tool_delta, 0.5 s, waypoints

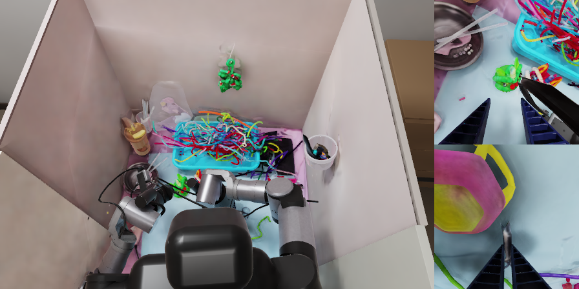R 54 1304 346, 26 97 -2, 27 -5 96, 10. L -206 1172 386, 12 81 57, 88 -35 31, 45. Camera 1319, -1 90 44, 100 1 0

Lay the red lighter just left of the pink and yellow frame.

R500500500500500501517 L500500500500500500499
